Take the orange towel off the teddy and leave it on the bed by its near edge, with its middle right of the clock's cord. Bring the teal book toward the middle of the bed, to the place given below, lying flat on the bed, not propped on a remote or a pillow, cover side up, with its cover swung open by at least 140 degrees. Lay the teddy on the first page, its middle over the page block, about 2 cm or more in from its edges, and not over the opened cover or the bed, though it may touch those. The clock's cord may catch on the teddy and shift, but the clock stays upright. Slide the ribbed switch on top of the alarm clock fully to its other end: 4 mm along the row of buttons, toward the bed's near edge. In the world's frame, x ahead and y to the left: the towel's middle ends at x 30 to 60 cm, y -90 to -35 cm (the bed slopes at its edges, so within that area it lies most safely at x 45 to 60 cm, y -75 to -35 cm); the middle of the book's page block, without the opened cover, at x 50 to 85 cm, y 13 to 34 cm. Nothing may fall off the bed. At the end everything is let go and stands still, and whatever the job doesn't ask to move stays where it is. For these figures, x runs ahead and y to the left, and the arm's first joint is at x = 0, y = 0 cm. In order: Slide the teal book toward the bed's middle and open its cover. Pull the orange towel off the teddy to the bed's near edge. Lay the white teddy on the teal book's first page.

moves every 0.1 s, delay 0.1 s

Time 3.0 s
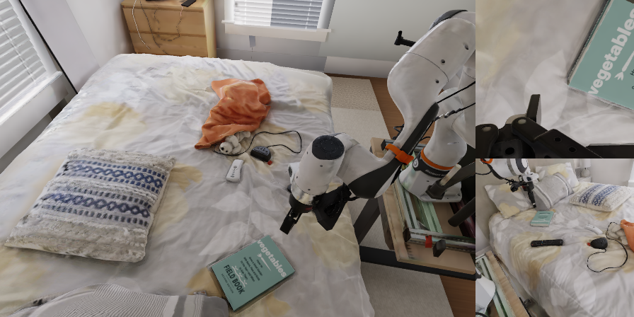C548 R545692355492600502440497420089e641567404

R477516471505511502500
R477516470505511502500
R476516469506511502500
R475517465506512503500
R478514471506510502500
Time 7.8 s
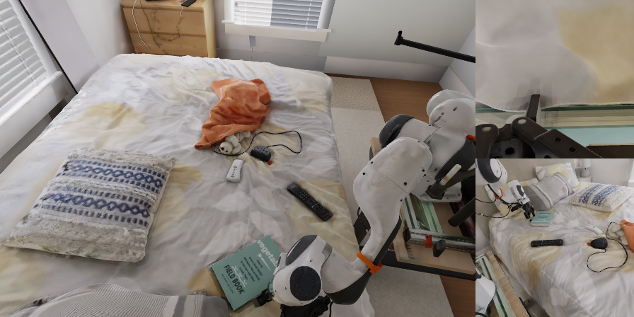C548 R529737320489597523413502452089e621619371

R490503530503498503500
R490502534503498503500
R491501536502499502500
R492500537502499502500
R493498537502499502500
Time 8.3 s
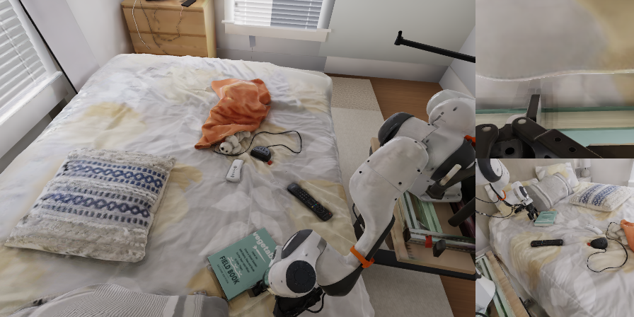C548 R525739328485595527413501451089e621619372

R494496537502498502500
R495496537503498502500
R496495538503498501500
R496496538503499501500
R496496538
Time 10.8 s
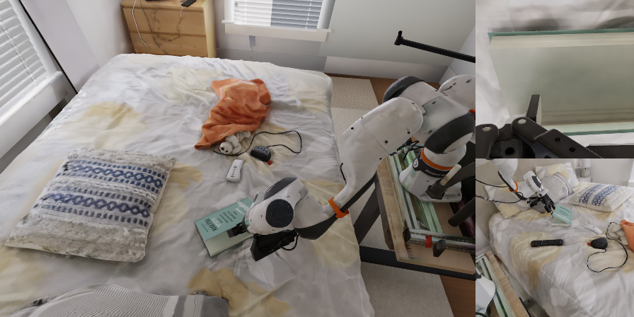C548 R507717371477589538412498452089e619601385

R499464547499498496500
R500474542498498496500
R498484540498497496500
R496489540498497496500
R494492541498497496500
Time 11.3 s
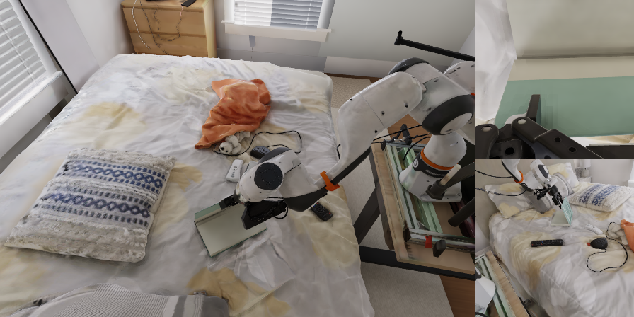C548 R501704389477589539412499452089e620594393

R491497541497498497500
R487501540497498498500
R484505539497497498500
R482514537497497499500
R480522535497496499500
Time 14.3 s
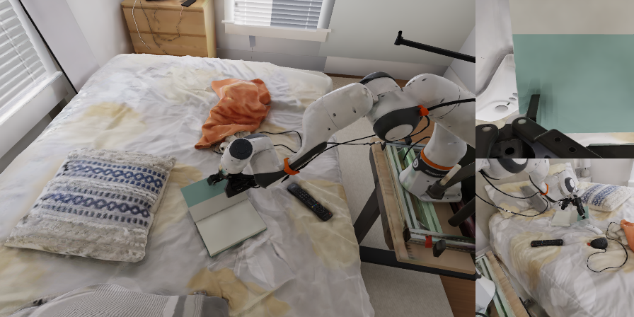C548 R487724426479590537413500450089e608614408

hold
hold
hold
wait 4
R510482502501500500460
R519466504501500500460
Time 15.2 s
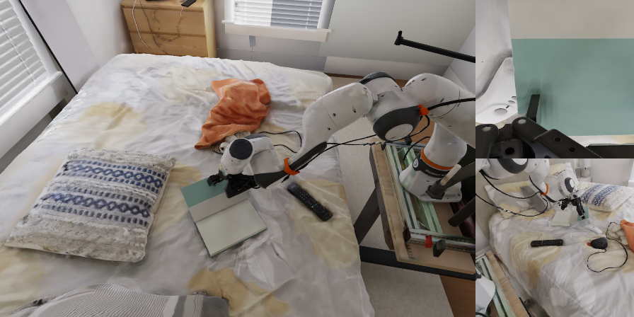C548 R487724426479591536413500450088e609613409

R529461515499498498460
R538462525498495497460
R542470531497494496460
R544482536496492495460
R544492537495491494460
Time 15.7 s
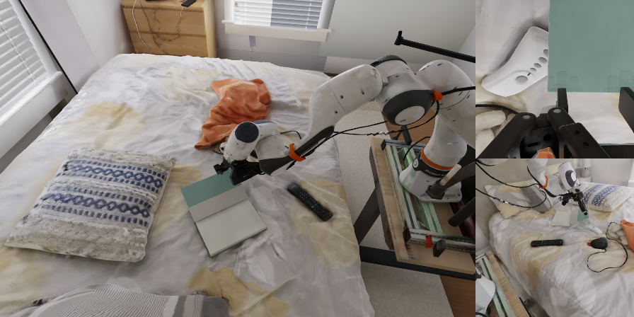C548 R492713432479592534415500447044e612602412

R543498537494491493461
R534499526495493495470
R532499526494493495480
R532499526494492495489
R534499531494491495500
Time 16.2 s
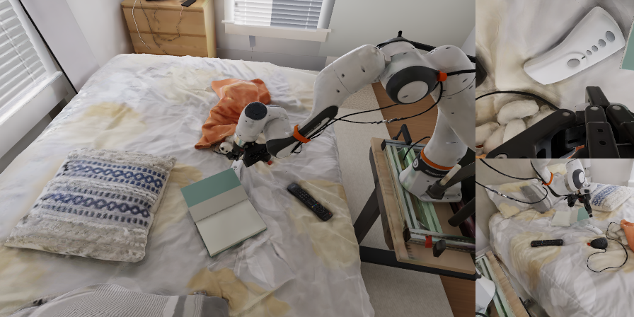C548 R502713446482595527421503438001e616593422

R529498525495493496500
R530498527495493496500
R531498528495492496500
R533498532494491495500
R527498525495494496500
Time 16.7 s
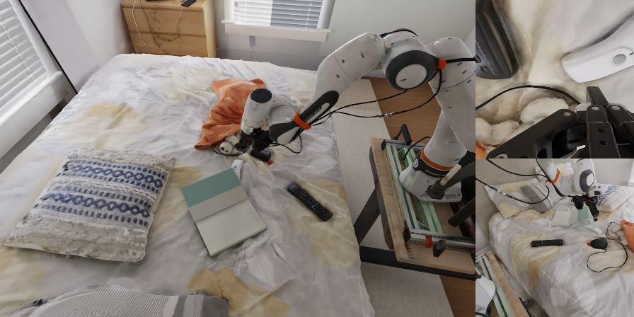C548 R510713459485597519428503430000e620590431

R528498527495494496500
R530499527495493495500
R532500529495492494500
R529499524496494494500
R527498522496494495500
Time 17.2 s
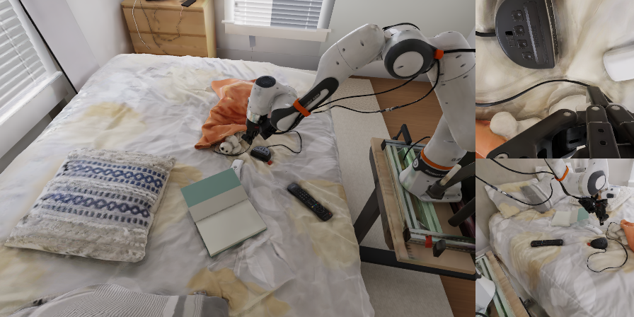C548 R518714471488599512436501424000e623588440

R525498517496495495500
R524498514496495495500
R522499512497496495500
R520499510498497496500
R517498507498498496500
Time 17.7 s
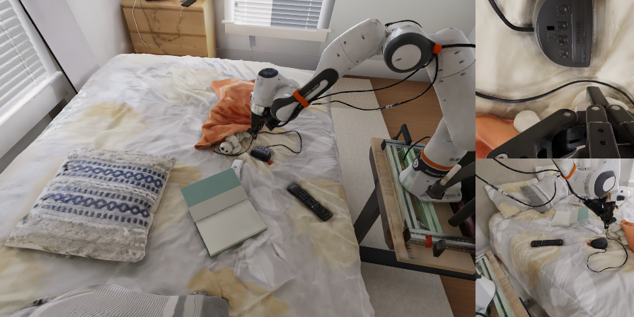C548 R523714479490599507441500419000e626588446

R516498505498499497500
R515498505498499497500
R515498506498499497500
R515498507499499496500
R513498505499499497500
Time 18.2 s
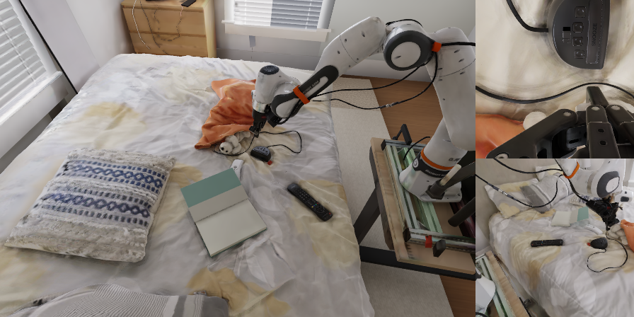C548 R526714482492600505444499417000e627588448

R511498502
R509498499
R509498498
R509498498
R509498499
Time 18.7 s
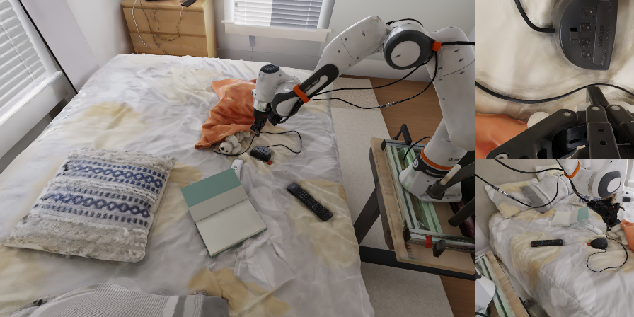C548 R526714483492600504445499417000e628588449

R508498499
R507498500
R505499500
R504500500
R502501500
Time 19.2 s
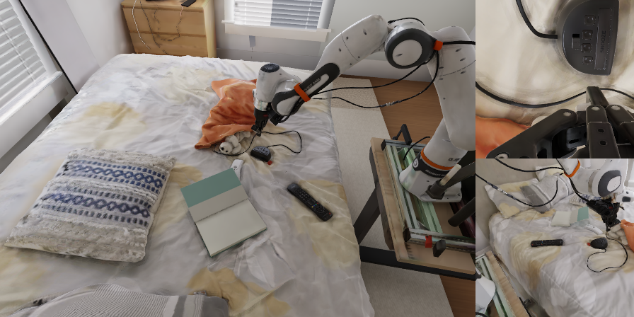C548 R528713483494600504444499417000e628587449

hold
hold
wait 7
R500514502503501504500
R501526503506501508500
R503527502506501508500
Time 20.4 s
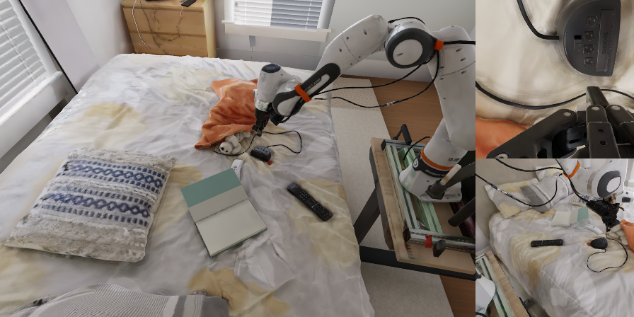C548 R528714484492600504444499417000e628587449

R504531500506500507500
R502529500507500507500
R501527501507500507500
R500525500506499506500
R499520499505499504500
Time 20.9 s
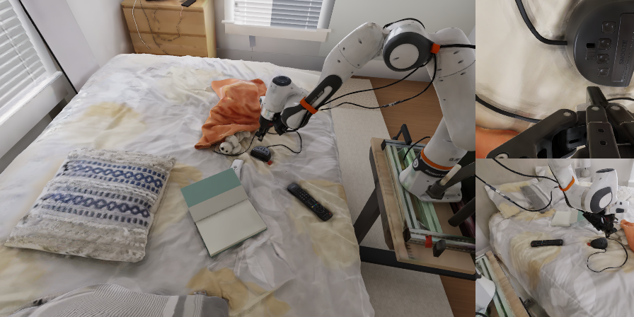C548 R531723485482598511443499418000e627588448

R498517499504499503500
R497514499503499502500
R496512499502499502500
R496513499
R496514499
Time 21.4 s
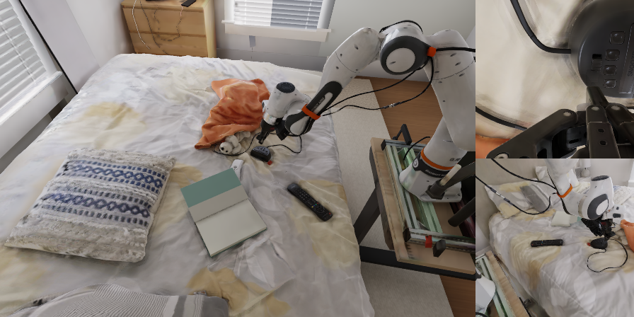C548 R531727485479597513443499418000e625589447

R496515499
R496515499
R495513499
R494511499
R494509499
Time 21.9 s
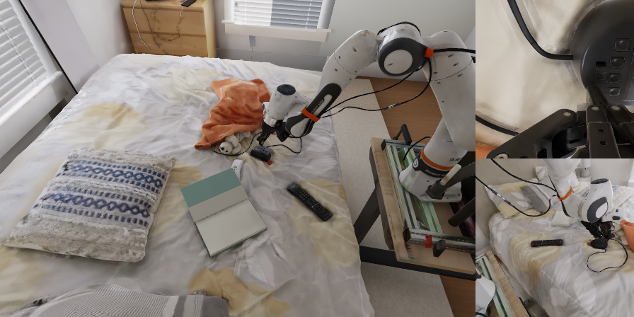C548 R532730485479597513443498418000e625591447

R494507499
R494507499
R494507499
R494507499
R494505501
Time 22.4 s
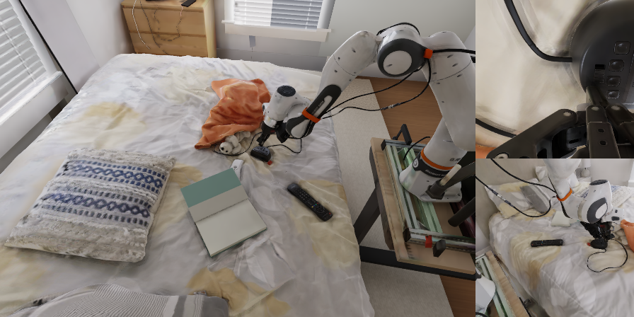C548 R532731484479597514443499418000e624591447

R495503502
R497501502
hold
hold
hold
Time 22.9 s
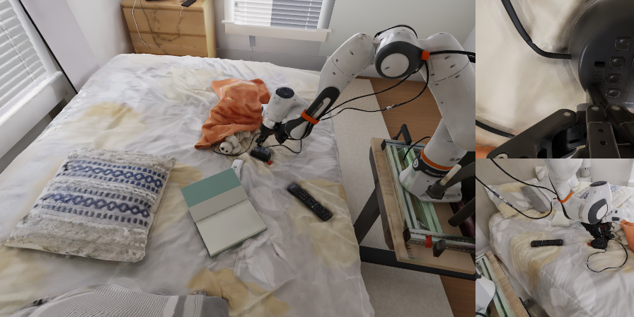C548 R530732485478596514444500417000e623593447

hold
R503500498
R504500497
R506500496
R507500495
R508500494
R510500493
R512500493
R513499492
R513499493
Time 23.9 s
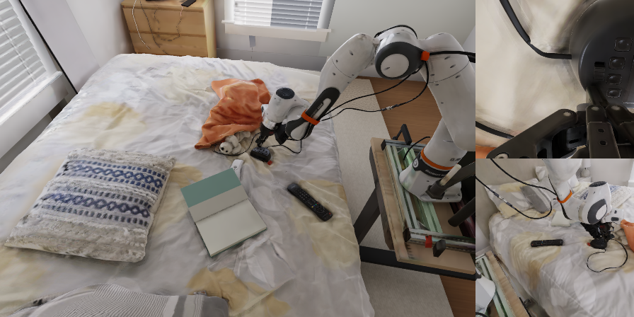C548 R530732484477596515444499417000e623593447

R513499493
R513498494
R513498493
R512499494
R510499495
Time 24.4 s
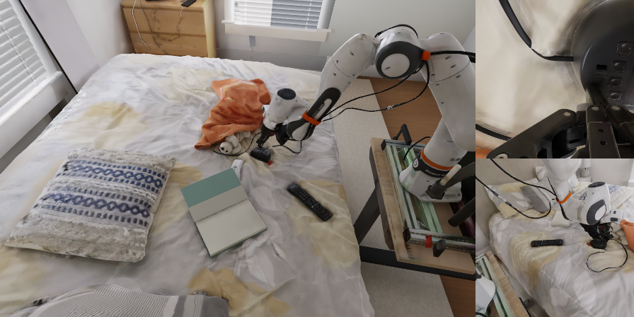C548 R531732483477596515444499417000e623592447

R506499497
R503499499
hold
hold
hold
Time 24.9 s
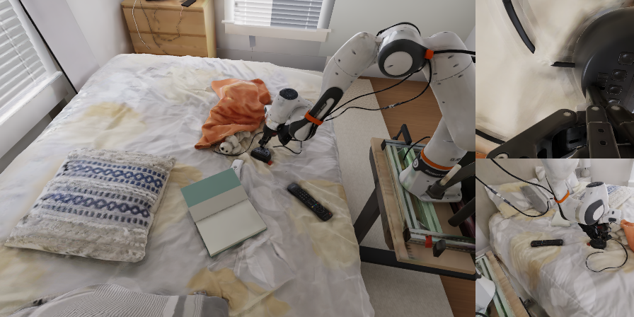C548 R533732482478597514444499417000e624591446

hold
R498486501500500499540
R497472501500500499540
R495470502507496498540
R491470502512491498534
R489477502517488497524
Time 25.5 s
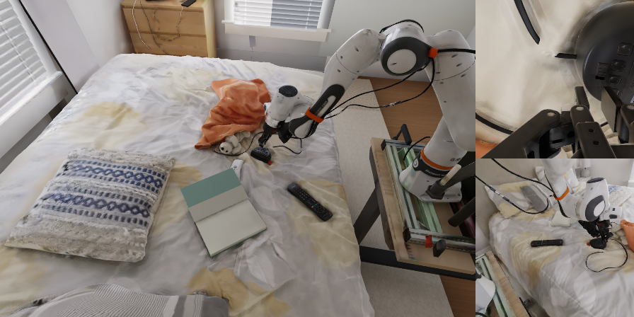C548 R533727483480596517445503416024e625588444

R487483501520487496515
R485487503521486496506
R483488504521486496500
R481490506521485496500
R480493508521485496500
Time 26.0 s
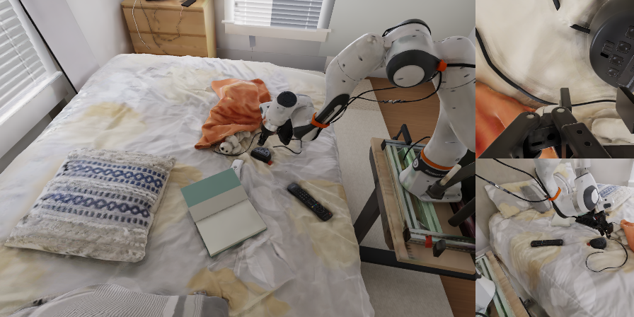C548 R531721483481591537461527412044e622586429

R478495508522485496500
R475496507522484497500
R472496506523483497500
R469497505522483497500
R468497504522482497500
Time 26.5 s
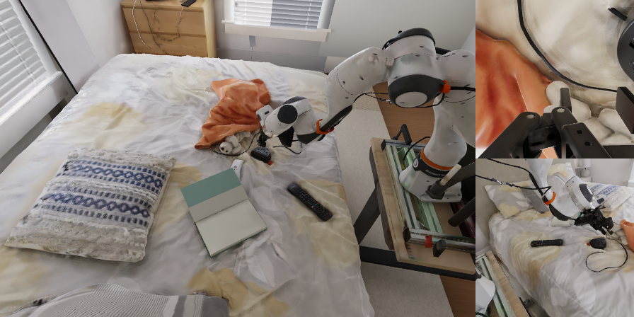C548 R529717485480580556479552417044e618590414

R467498504522482497500
R467498503522481497500
R467499502522481497500
R467499501523481497500
R467500500523481496500
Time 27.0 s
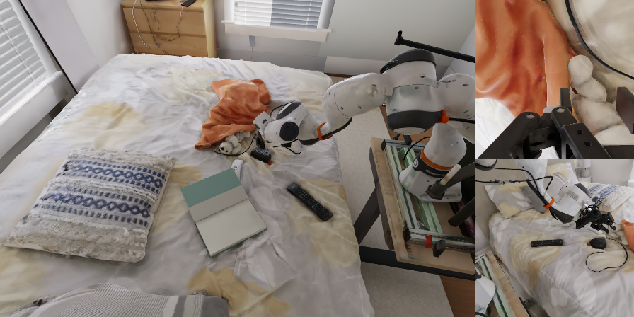C548 R525714488472565571497573432044e615599399

R471504497517485497500
R471505496516484497500
R471505497517483496500
R472504498518482496500
R473505496518483495500
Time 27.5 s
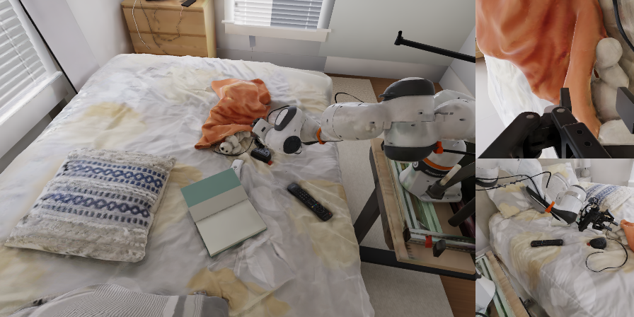C548 R521711489465551579508585449044e615611387

R474508494517484495500
R478512492512488496500
R481514492507491497500
R485516492503493497500
R487515493501494498500
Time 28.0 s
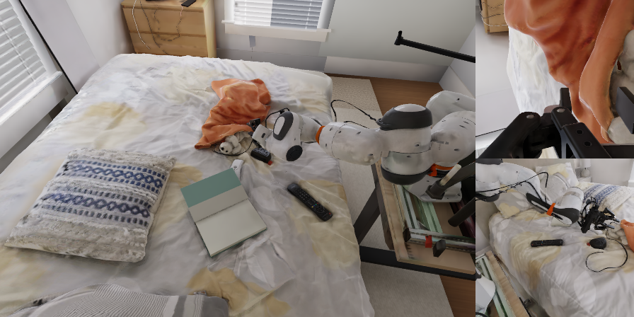C548 R517708490457537582516593466044e616625379

R488515493500494498500
R488515492500495498500
R490514493500496498500
R493511495500497498500
R496507498
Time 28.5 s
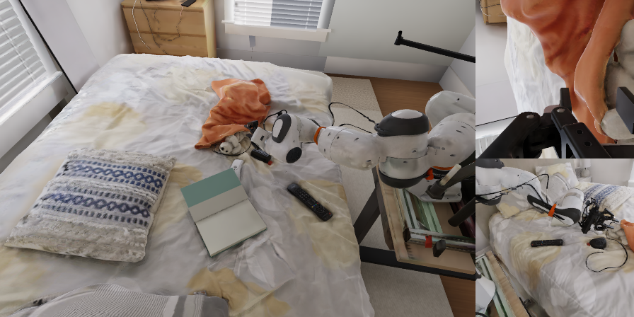C548 R514710489454537581519593468044e615629379

R499503500
hold
R501499502
R501499502
hold
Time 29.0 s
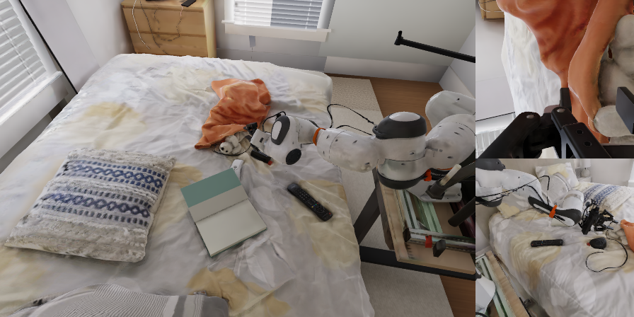C548 R513712489453537580520593469044e615631379

hold
R500498499
R500498498
R501498499
hold
hold
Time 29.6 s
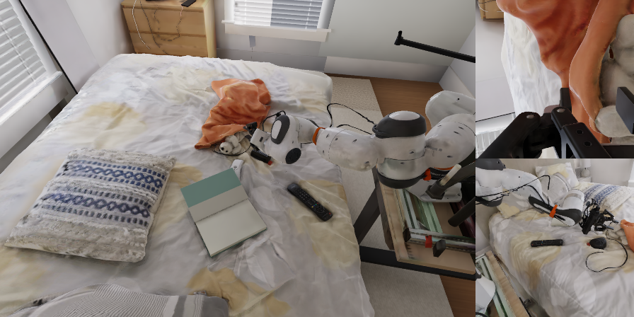C548 R513712489453537580520593468044e615631379

R502501500
R502501500
R502502500
R502502500
R496509508
R489517516
R481523523
R474527528
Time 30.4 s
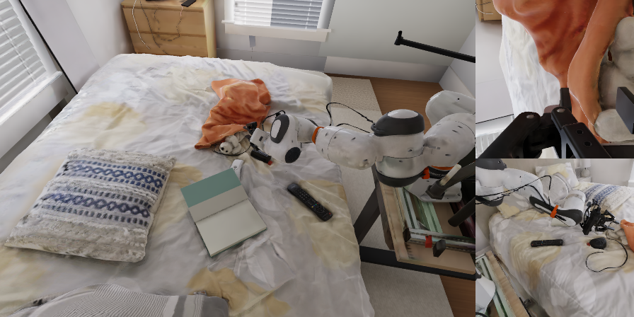C548 R513713491454539580520592467044e614631382

R474523527
R476520523
R479516519503499500500e490514530
R481514516503499500500e492512527
R482511514503498500500
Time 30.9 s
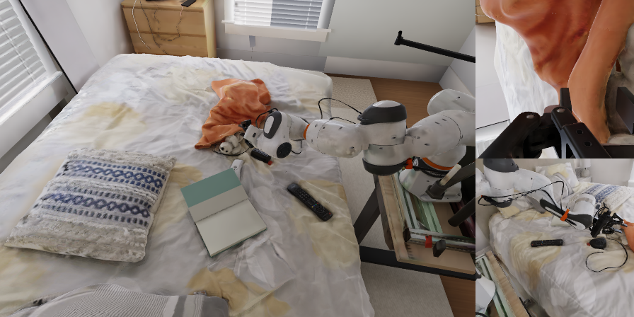C548 R507718500454540579519592465044e609633394

R483509514503498500500
R487508510503498499500
R489509509503499499500e496505518
R491509508503499498500e497504517
R491508507503499499500
